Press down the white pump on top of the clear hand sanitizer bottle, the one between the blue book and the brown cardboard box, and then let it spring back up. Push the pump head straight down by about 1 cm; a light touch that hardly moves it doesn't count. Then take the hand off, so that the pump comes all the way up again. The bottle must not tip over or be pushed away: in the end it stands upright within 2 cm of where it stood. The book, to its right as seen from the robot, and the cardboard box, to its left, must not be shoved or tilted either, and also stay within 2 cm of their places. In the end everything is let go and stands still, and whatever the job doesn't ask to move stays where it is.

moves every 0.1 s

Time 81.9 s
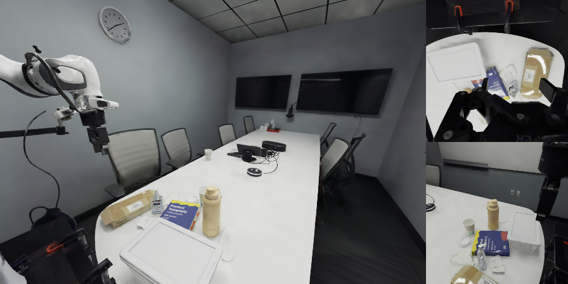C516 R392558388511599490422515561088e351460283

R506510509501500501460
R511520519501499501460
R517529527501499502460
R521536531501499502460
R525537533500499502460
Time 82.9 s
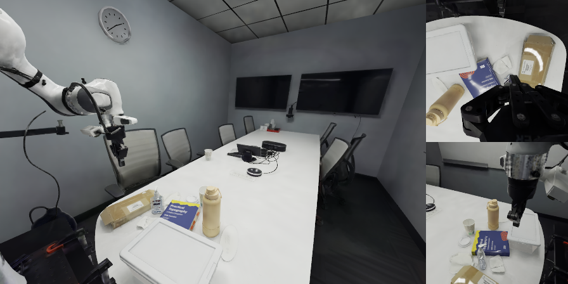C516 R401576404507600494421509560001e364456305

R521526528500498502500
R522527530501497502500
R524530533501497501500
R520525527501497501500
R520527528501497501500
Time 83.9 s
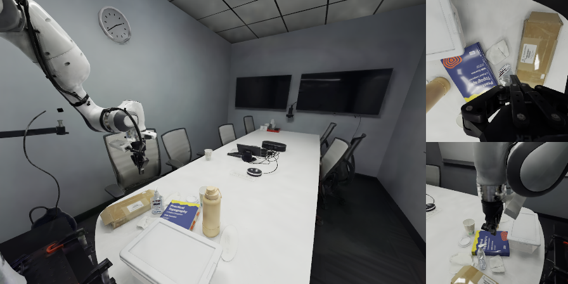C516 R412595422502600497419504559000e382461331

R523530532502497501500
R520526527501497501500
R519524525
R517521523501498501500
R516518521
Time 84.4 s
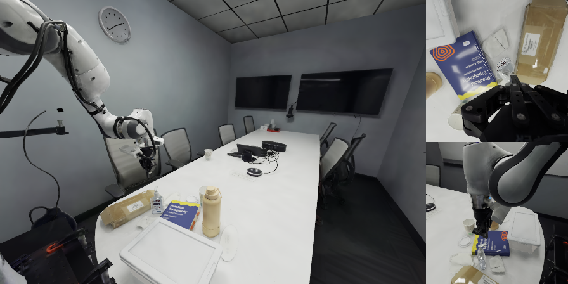C516 R417604430500600498419501558000e390466341

R515515518
R513513515501497500500
R512511513501497500500
R511509511502497500500
R511508509
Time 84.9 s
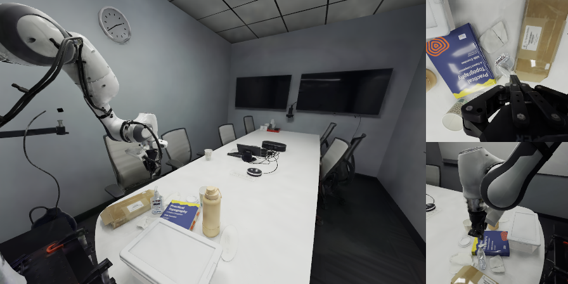C516 R419608435499600499418500557000e393470345

R511508508
R510507508
R509506507
R508504505
R507502503
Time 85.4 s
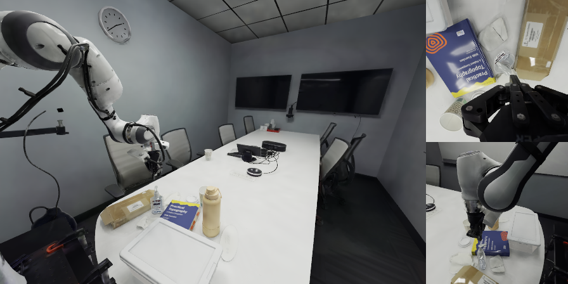C516 R421610436499600500418499557000e395472347

R506501502
R506500502
R505501501
R504501501
R502501500
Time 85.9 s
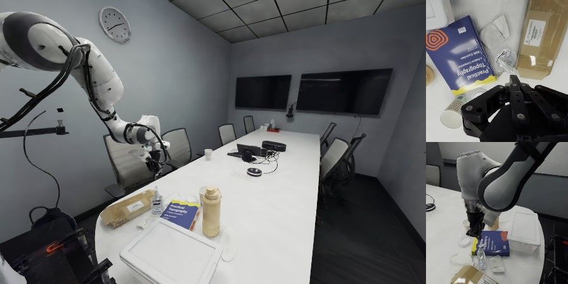C516 R422610437500600500417500556000e395472348

hold
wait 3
R498508499
R497517499
R497525499
R497530498
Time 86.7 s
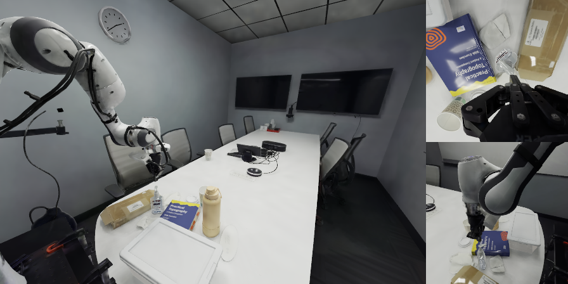C516 R422614437499600500416499555000e396474349

R498523498
R498514499
R498505500
R498499501
R498503501
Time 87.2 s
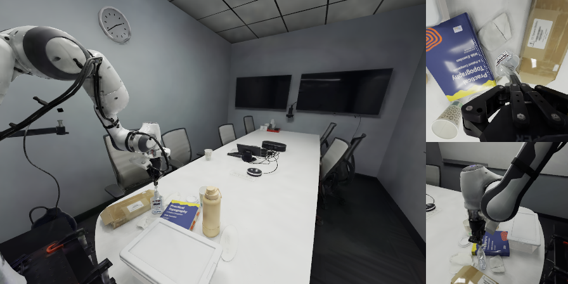C516 R422620437499600500416499555000e398477352

R498509500
R498514497499502500500
R498518495498501501500
R498515495
R498514497
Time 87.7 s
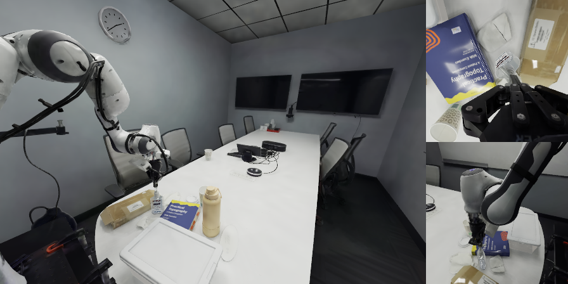C516 R421622436499600500417499555000e398478353

R498515496
R497519494
R497519493
R497522493
R497524493498501501500
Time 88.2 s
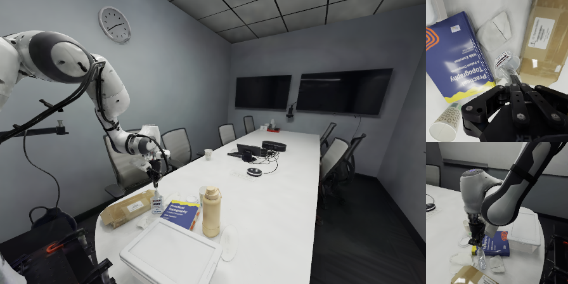C516 R421623437500600500416499555000e398478354

R497525493498501501500
R497523493498501502500
R497520493497501502500
R497518493497501501500
R498517493498501501500
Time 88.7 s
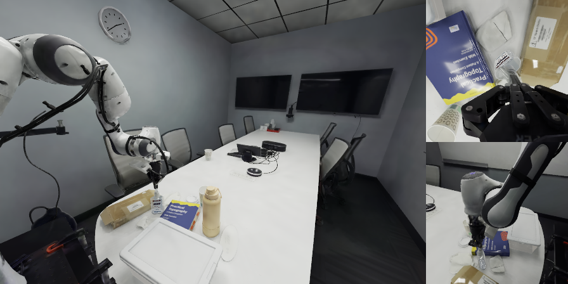C516 R421625437500600500416499555000e399479355

R497516493498501501500
R497516493498501501500
R497516493498501501500
R497516493498501501500
R498518492498501501500
R498521491498501501500
R498521491498501502500
R497520491498501502500
R497519491498501502500
R497517491498501501500
R497517491498501501500
R497517491498501501500
R497517491498501501500
R497517491498501501500
R498500495
R500484498500501500500
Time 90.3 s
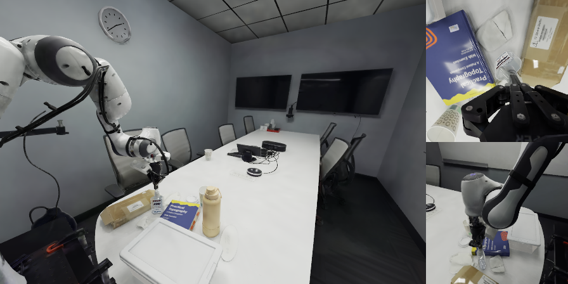C516 R422625437500600501416499555000e399479354

R499461498
R498442495
R496431490497501501500
R494425487497502502500
R493433486498501503540
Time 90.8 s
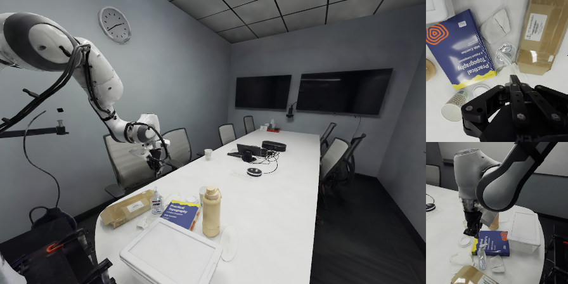C516 R423606440503600502417501556002e394472347

R493445486498500504540
R493466486498499504540
R493484486498499504540
R492495487498499504540
R492500487498499505540
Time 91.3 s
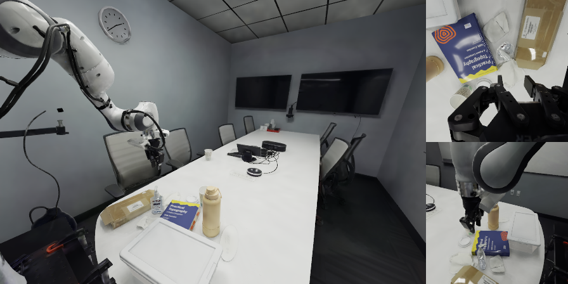C516 R423595439504600502418502557048e390467342

R492500488498499505540
R492499489498499504536
R494498491499499503525
R496497493499499502516
R497496495500500501506
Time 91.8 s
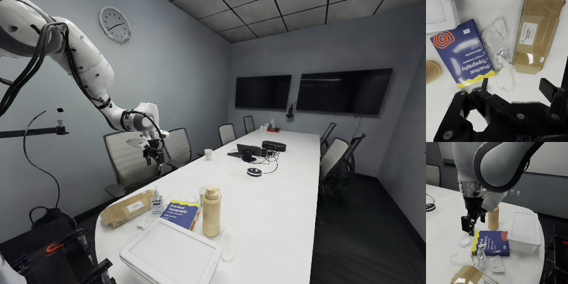C516 R421596437500600500417500556088e390467341

R499497497
R500498499
hold
hold
hold
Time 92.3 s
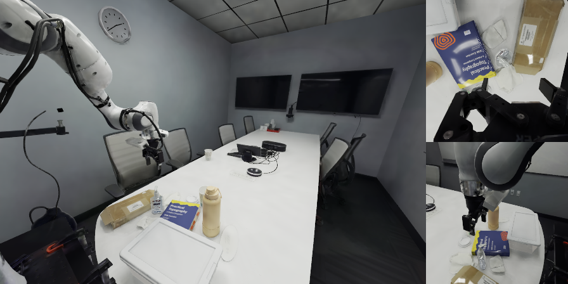C516 R421595436500600500417499556088e390466340

hold
hold
hold
hold
hold
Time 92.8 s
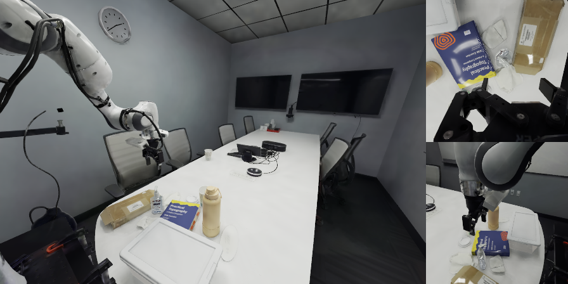C516 R421595436500600500417499556088e390466340

hold
hold
hold
hold
hold
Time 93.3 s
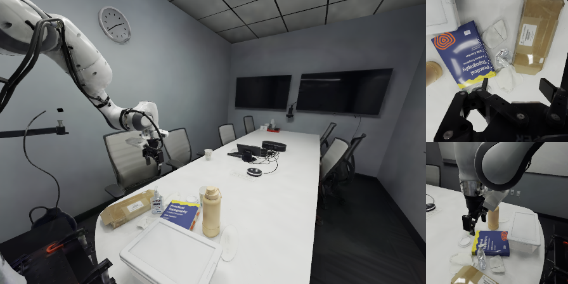C516 R421595436500600500417499556088e390466340

hold
hold
hold
hold
hold
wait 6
done
